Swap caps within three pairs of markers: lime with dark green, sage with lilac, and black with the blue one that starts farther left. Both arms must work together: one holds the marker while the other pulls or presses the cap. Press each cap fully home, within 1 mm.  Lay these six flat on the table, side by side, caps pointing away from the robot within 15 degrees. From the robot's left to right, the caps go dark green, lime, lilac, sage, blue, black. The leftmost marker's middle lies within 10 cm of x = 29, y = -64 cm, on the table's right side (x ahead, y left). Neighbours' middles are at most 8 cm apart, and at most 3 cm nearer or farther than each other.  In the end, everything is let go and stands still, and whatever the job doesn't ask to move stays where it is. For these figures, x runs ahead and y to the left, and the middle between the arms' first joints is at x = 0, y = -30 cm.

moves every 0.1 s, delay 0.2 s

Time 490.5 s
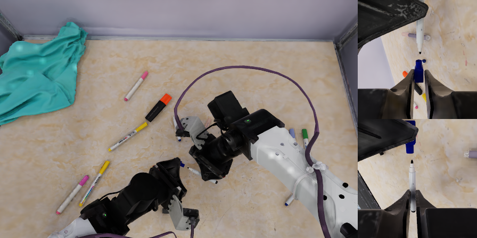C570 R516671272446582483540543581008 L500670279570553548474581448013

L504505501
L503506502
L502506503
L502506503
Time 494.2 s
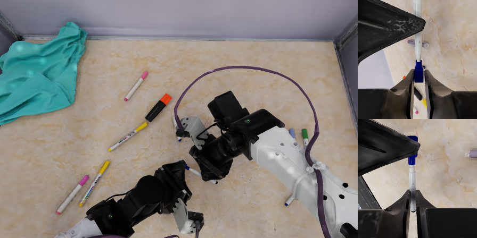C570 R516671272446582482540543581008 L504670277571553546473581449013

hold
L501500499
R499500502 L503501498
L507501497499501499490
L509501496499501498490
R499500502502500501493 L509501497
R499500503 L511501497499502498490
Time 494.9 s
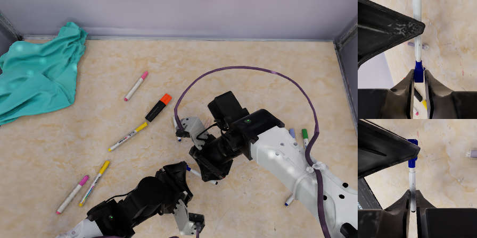C570 R516671271446582482540544581008 L504670277572553545472581449013

R498500503502501502493 L512500496499503497490
R497500503503501503493 L513499496499504497490
R496499503503501504493 L514498495499504496490
R496498504503501504493 L516497495499505495490
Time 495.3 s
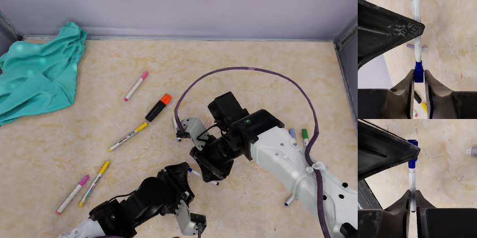C570 R516672271447583482541543580008 L505671276572553545472581448013

R496496504502501504493 L515496495499505495490
R496496503502500504493 L514496495499505496490
R495497503501500503493 L513496494499505496490
R495497502501500503493 L513496494499505496490
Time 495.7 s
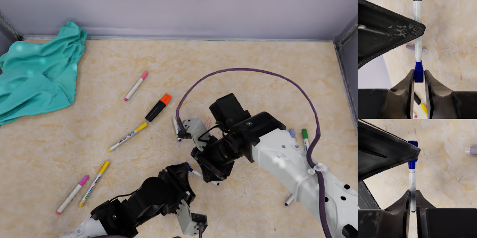C570 R517672271447583483541543581008 L506672276572553545472581448013

R495497502501500503493 L513497493499505496490
R495497502501499503493 L513497494499505496490
R495497502501499503493 L512497494499505496490
R496498501 L511497494499504497490
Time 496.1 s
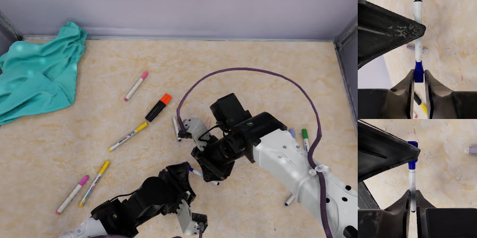C570 R517672271446583484541542581008 L506671277572553545473581448013

R496498500 L509497494499504497490
R496498500 L508498494499504497490
R496498500 L508498494499504498490
R496498500 L508497494499504498490
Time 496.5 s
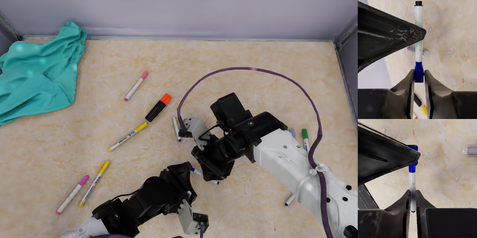C570 R517672272446583484542542580008 L507671277573552544473581448012

R496498500 L508498494499504498490
R496498500 L508497494499504498490
R496498500 L508497494499504498490
R496498500 L508497494499504498490
R496498500 L508498494499504498490
R496498500 L508498494499504498490
R496498500500498501493 L505497495500502499490
R496498500 L502497496500500500490
R496497500499498500493 L499497497501499501490
R496497500499498499493 L496497499501497502490
R496497501 L495497499501497503520
R496497501 L495497500501497502520
R495497502 L495497500501497502518
R508506496497499493493 L486499509502493504500
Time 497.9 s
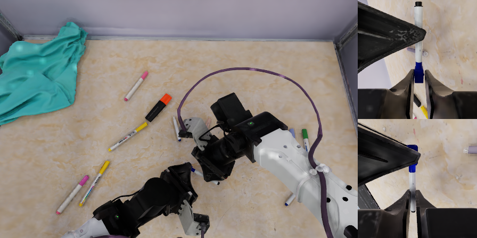C570 R515671272444581485540543581008 L509671275574552543473581448021

R512510494495501492493 L483500512502492504500
R512509494495501492493 L483500512503492504500
R511509494496501493493 L483500512503492504500
R511508494496501493493 L484499511503493504500
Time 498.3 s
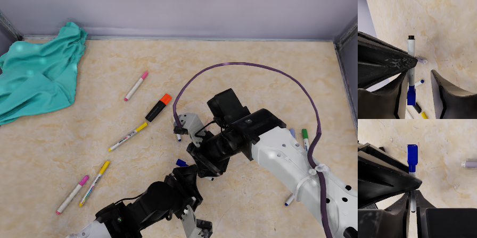C570 R513669273442580485536543583008 L511671273576552540472581448031

R511507494497501494493 L486499510503493503500
R509506496498501495493 L483496506503494503500
R506504498499501497493 L481495502502496502500
R504503498 L479494496501497502500
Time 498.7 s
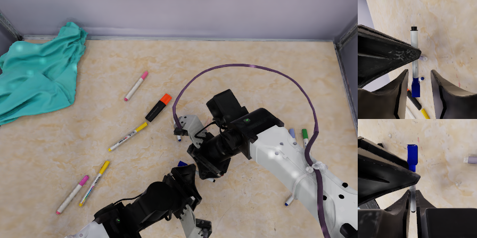C570 R514670272445581483538543582008 L509670274574552542473581448031

R503502499 L479496492
R509500500500503499493 L484503491497498504500
R516499502501506499493 L487509491494497506500
R529497504502510498493 L489513489489495508500
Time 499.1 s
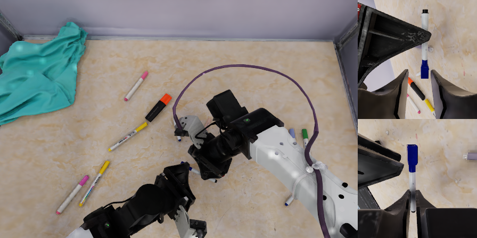C570 R515670272446583483539542582008 L505665273573550546475582449031

R540493507505515497493 L490512486485493509500
R539488511507515498493 L493505487486493507500
R539486513509516498493 L496501485486493506500
R539489514509516498493 L494504483484492507500
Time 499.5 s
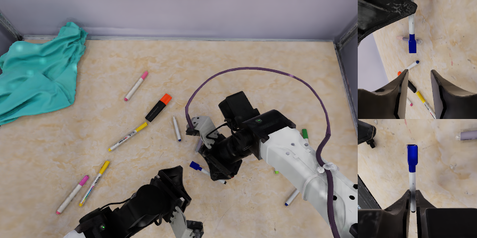C570 R522672272448584485546542578008 L501667271568558545472577442031

R541494512508517497493 L492507483483492508500
R544495514508518497493 L492507482482491507500
R544494515508518497493 L491507481481491507500
R543494515508518496493 L491507480481491507500
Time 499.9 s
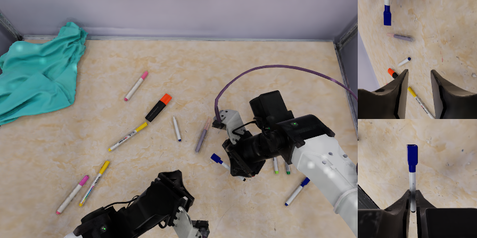C570 R536669276450587499561535571008 L500666268561568541473566430031

R544496515508518496493 L492507480481491507500
R544497514508518495493 L492508479480491507500
R543497514508517495493 L492510479480492507500
R544497515508517494493 L492513477479492507500
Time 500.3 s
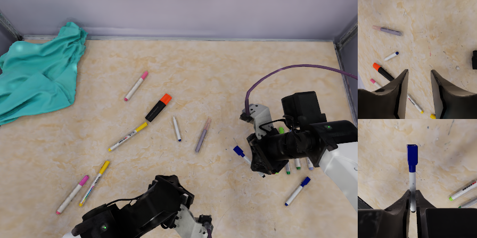C570 R550668279455589512574529561008 L498664264555576535478554419031

R545497515508518494493 L493517475478493507500
R545497515508518494493 L493518475478493507500
R546498515508518494493 L494519475477493506500
R547499515508518493493 L494519476477493505500
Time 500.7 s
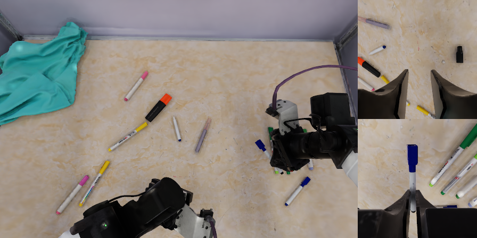C570 R563668282463590522585523548008 L496664260549583528484540410031

R545499515507517493493 L495519476477493504500
R546501515507518493493 L494522477477493504500
R547504516506518493493 L494524479478492503500
R547506517506518493493 L495525480479493503500
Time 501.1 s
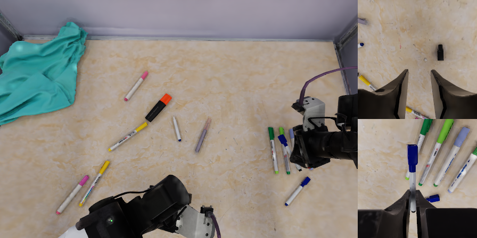C570 R577669285473592530593516534008 L494666255544588517489524404031

R547512517505518492493 L497523482482494502500
R547516518505518492493 L497522483484496502500
R546517518505517492493 L497521485486497502500
R542523517505516493493 L497519487488498502500
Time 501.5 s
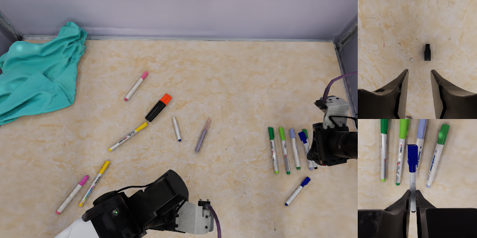C570 R590671287485592535598509519008 L493670252543590508496510401031

R538528515505515493493 L496518489490499503500
R527530513505511495493 L496517489492500503500
R518529510505507496493 L496516490493500503500
R511524510505505497493 L496516490493500503500
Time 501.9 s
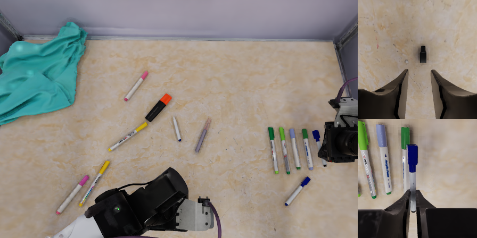C570 R601678290495593537600503505008 L493671250543590504499505400031

R509519510505504497493 L496515491493500503500
R508513509505503498493 L496514492494500503500
R507509508505503498493 L496509494496500502500
R506506506505503498493 L497504497
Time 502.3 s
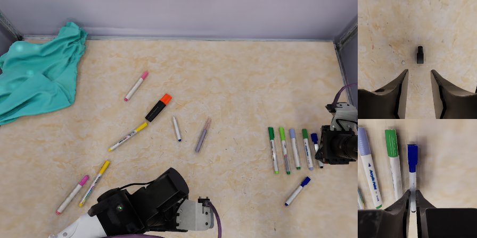C570 R602686291497593537600502503008 L493673249542591501499502400031

R505504505504503498493
R505503504503503499493
R504502503503503499493
R504501502502503499519
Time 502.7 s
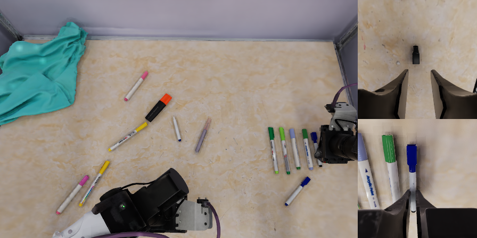C570 R603687292498592539600501502008 L492675248541591499499499400031

R504501502502502499519
R504498502502502499517
R504495502
R504487502
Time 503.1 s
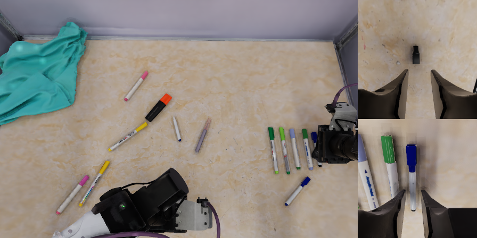C570 R603687292498592539600501502025 L492675248541591499499499400031

R504479502
R496466503
R489453506
R491455509504501498500
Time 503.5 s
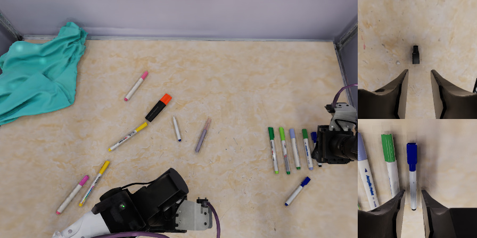C570 R603687291498592538600502502026 L492675248541591499499499400031

R480458511505499498506
R470467509503498499506
R462471508502498500505
R458471511503498500500
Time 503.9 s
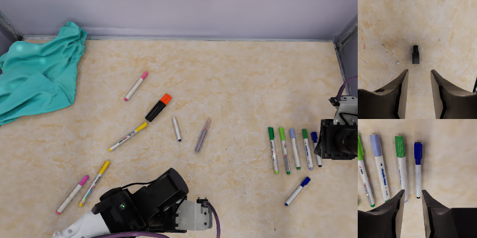C570 R599678292499592539600501502029 L492675248541591499499499400031

R459471513504500499500
R459473513505500499500
R471477511505501499500
R471478511505502499500
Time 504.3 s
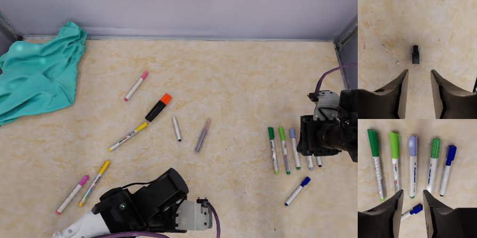C570 R586674294496593537600501507031 L492675248541591499499499400031

R468479513505502499500
R461478515506501499500
R467480514506500499500
R468484513505501500500
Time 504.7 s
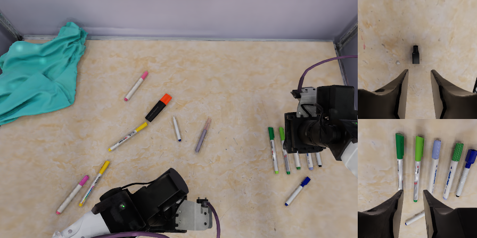C570 R575672295496593537600501509031 L492675248541591499499499400031

R468486513504502499500
R460487515504501499500
R466490513503500500500
R467493512502500500500
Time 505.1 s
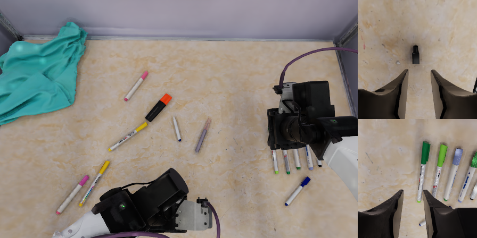C570 R564670297495592539599500512031 L492675248541591499499499400031

R468493512
R460492514503501499500
R465492512503500500500
R465492511503500500500
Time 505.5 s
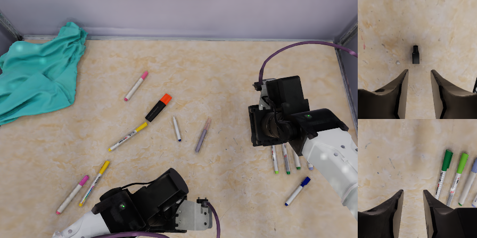C570 R553670299494592538599500515031 L492675248541591499499499400031

R467492512503501500500
R460492514503501499500
R466493511503500499500
R464494510
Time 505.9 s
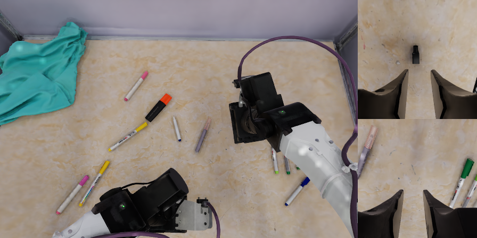C570 R542670301493592538598500517031 L492675248541591499499499400031

R466495511502501500500
R459494514503500500500
R466495511503500500500
R465497508503500500500
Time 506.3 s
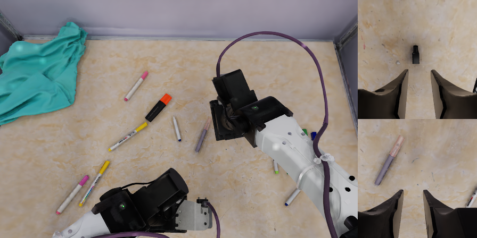C570 R530670304492592538598500520031 L492675248541591499499499400031

R465498509503500499500
R459498513503500500500
R466498511
R470500508
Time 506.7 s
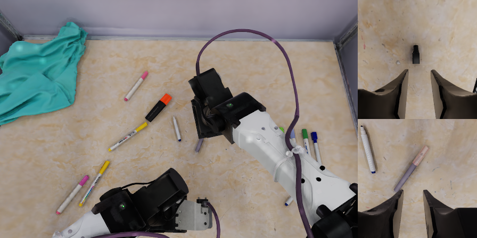C570 R519672305491592538597500523031 L492675248541591499499499400031

R476500507502501499500
R475498509503501499500
R475499508503500500500
R479499506
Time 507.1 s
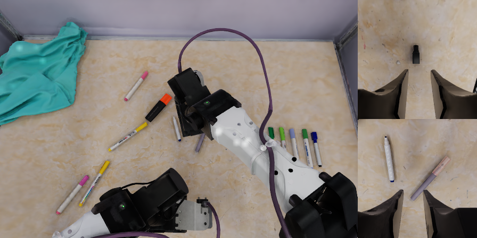C570 R509674307491592538597500524031 L492675248541591499499499400031

R485497506
R487495507503501500500
R488495506503501500500
R487495506503501500500
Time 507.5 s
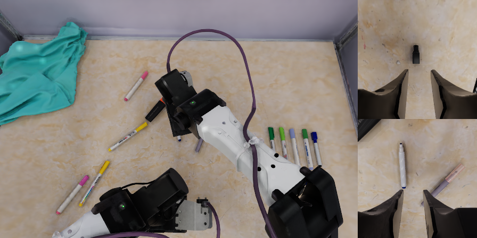C570 R504676308490592537597500526031 L492675248541591499499499400031

R487496505503500500500
R487496505503500500500
R489495505503501500500
R492494505503501500500
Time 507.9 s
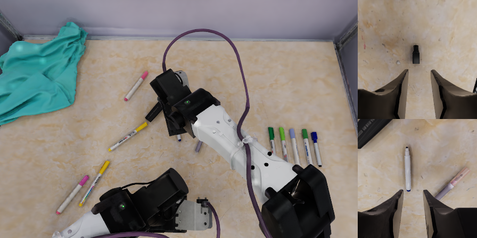C570 R501677308490592537597500526031 L492675248541591499499499400031

R494493505503501500500
R496493505503501500500
R496493505503501500500
R496493505503501500500
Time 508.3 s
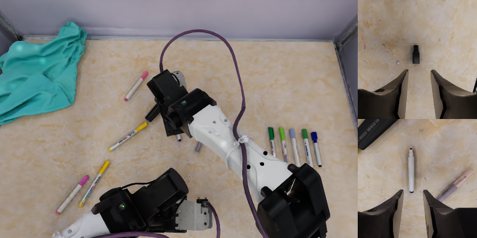C570 R500678308490592537596500527031 L492675248541591499499499400031

R496494504503501500500
R497496502
hold
hold
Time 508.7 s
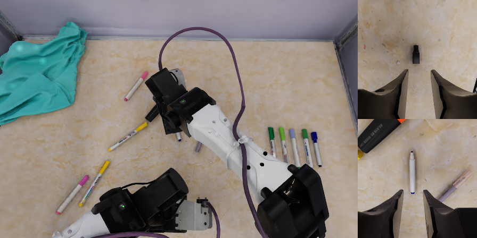C570 R499676309490592539597499526031 L492675248541591499499499400031

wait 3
R500504501 L501503501
R500508501 L502507502500499500500
R500516501 L502516504500497500500
R499522502 L503523505500496500500
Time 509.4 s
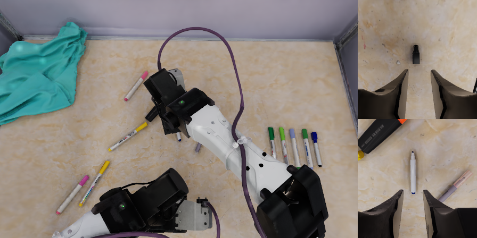C570 R498676309491591540597499526031 L492675248541591499499499400031

R500521502 L502524504500496500500
R501524500 L502525504499496501500
R502524499 L503524504499497501500
R502522500 L503523503
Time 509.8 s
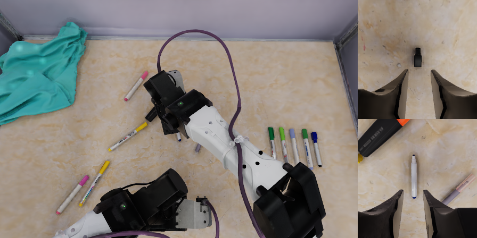C570 R498679310490591540597499526031 L492678249542591500501500400031

R501520500 L501522502
R501519500 L500521501
R502518499 L501520501
R503518498 L500520501
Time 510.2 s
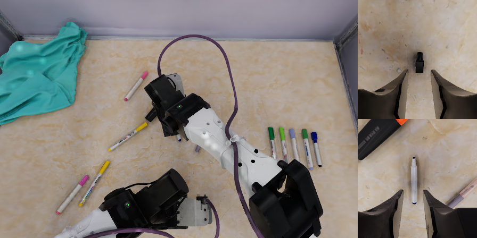C570 R498683310490591540597499526031 L493682250542591501502500400031

R503517498 L500520500
R503516498 L499518499
R503514499 L499516500
R503512498 L499514499
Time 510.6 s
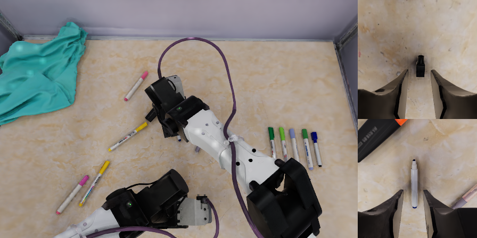C570 R498685310490591540597499526031 L493684250542591501503500400031

R503511498 L499513499
R504510498 L498512499
R504510497 L498513498
R504509498 L498513498
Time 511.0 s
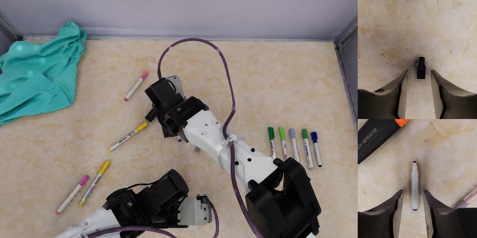C570 R497686310490591540597499526031 L493685250542591502503501400031

R503506499 L498511498
R503506498 L499506499
R503506498 L499505499
R503506498 L499505499
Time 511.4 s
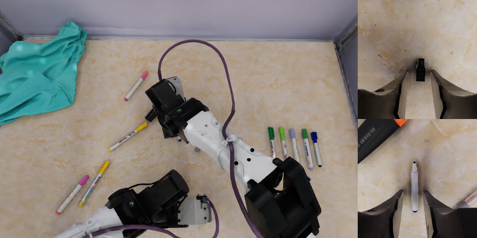C570 R498687310490591541597499525031 L493687250542591501504500400031

R503506498 L499505499
R503506497 L498505499
R503506497 L498504499
R503506497 L498504499
R503506497 L498504499
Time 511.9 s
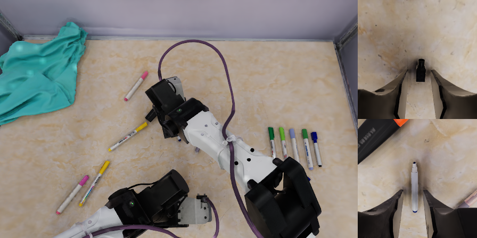C570 R497687311490591541597499525031 L493687250542591501504500400031

R503506497 L498505499
R503506497 L498505499
R503506497 L498504499
R503505497499500499469 L498504499500500501468
R503505497499500499469 L498504499500500501468
R503504496498500499480 L497504499499500501480
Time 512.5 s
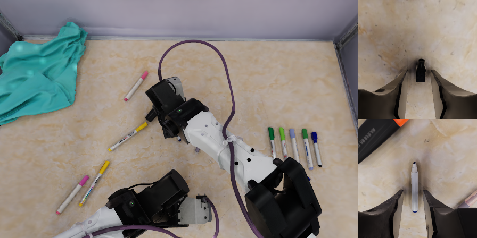C570 R498687311490591541597499525026 L494687250542591501504500400026

R503504495497500499493 L496504498499501502489
R502504495497499499493 L496504498499501502489
R502504495497499499493 L496504499500500502489
R502502495 L496501499
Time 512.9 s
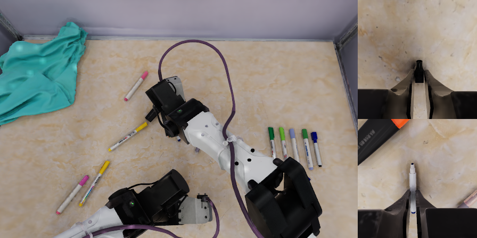C570 R498687311490590542597499525008 L494687250543590501504499400012

R502501495 L496499499
R502494495 L496489499
R502486495 L496479498
R502471494 L497463500501501502490
R502457493497498500493 L498448502502502501490
R502446490498494503493 L503439511509505499490
R502439490500490507493 L505437517516508496490
R505441482501484511493 L503448522521512497490
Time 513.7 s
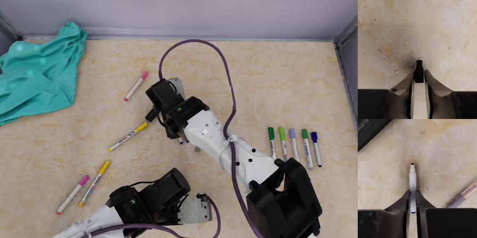C570 R499686308493593537597497526008 L492683250538592500505498400012

R508442476501479514493 L502459524525514497490
R512452472500476516493 L503467528527515497490
R509461475500474517493 L506469531529516495490
R505470476500472518493 L507473531530517493490
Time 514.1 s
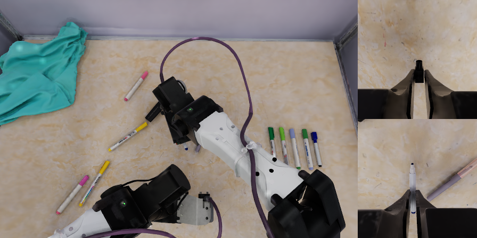C570 R503677300484594529593504537008 L492674256539591511497514401012

R503474475500471518493 L509475532531517492490
R502474474499471518493 L511474534532517490490
R502472474499471518493 L514471537533516489490
R503472473499470518493 L514469539533516487490
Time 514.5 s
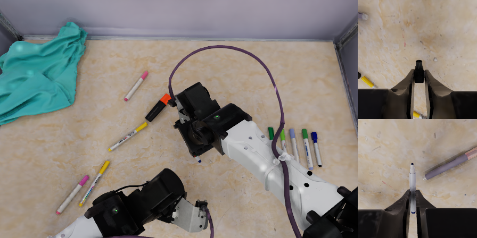C570 R509675290469594516582518555008 L491674262543587524483534408012

R505475470497471517493 L516468539533515486490
R503477476498477514493 L516466531527512487490
R503479477498480512493 L518466529525512487490
R502480479498482511493 L519466527523511486490
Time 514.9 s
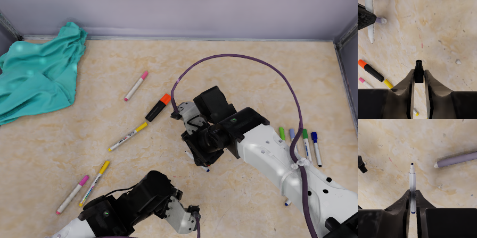C570 R512674282456590501564531570008 L491677270551578536473554421012

R503480479498483510493 L516470525522511487490
R502480484499486510493 L515473518518510489490
R501480487500489509493 L520475514516509490490
R500481489500490508493 L522477510513509490490
